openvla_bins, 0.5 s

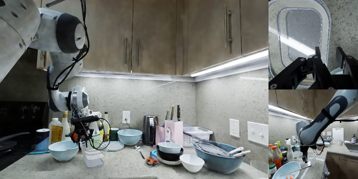R -300 330 758, 9 100 -3, -83 6 -56, 33. Camera 388, 3 -100 7

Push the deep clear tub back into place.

128 128 128 128 128 128 96
